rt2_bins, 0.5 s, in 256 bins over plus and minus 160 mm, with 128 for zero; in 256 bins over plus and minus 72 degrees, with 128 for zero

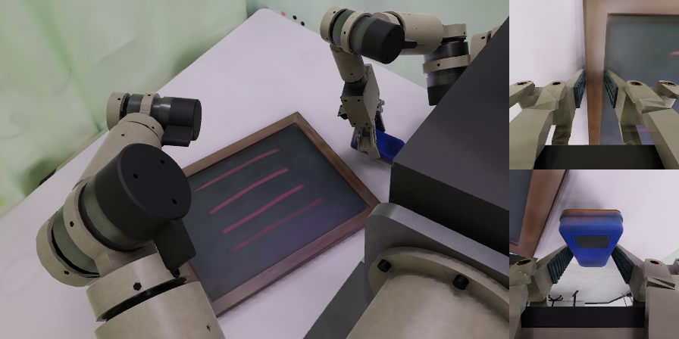R 243 -243 58, -31 -23 -92, 38 -92 10, 55. L 472 161 27, 0 0 -100, -31 -95 0, 25. Camera 43 396 861, 36 -44 -82, -78 -63 0

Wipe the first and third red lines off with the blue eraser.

0 156 146 133 137 127 53 209 128 128 128 128 128 128 255
